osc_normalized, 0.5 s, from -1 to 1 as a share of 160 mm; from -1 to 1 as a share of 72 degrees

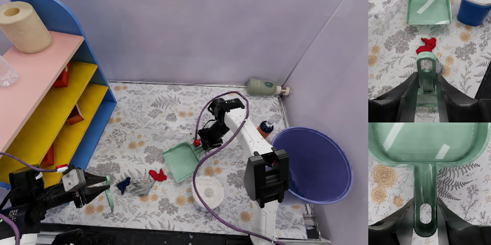R 367 -130 87, -28 50 -82, 87 49 0, 27. L 184 201 222, 46 -83 -31, -88 -48 1, 20. Camera 48 -37 864, 49 0 -87, 2 -100 2

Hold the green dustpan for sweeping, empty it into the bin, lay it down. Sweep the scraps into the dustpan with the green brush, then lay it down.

[0.067, 0.009, -0.104, -0.052, -0.044, -0.016, 1.00, 0.016, 0.008, 0.017, -0.002, -0.008, 0.008, 1.00]
